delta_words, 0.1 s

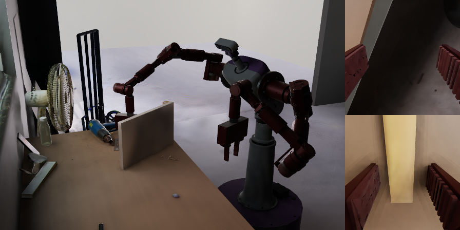R -226 820 1812, 0 100 -1, -98 0 22, 40. L 256 703 1412, -1 100 0, 70 1 72, 61. Base. Camera 832, 0 34 94, 100 0 0

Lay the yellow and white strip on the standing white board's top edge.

R left 2 away 1 tipaway 0 close 28 L right 0 tipaway 0 close 1
